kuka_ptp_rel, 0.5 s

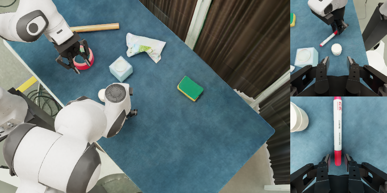R joints 30 12 -1 -154 1 166 -67, 361 -58 27, 0 0 -100, 76 -66 0, 32. L joints -39 -31 46 -165 -26 140 66, 341 160 185, 3 -61 -79, -100 -4 -1, 40. Camera 247 -359 1364, 17 22 -96, 79 -61 0

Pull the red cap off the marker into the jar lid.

R: PTP_REL {A1 -0.05, A2 0.14, A3 0.02, A4 0.18, A5 -0.07, A6 -0.18, A7 0.10}
R: GRIP(0.0)
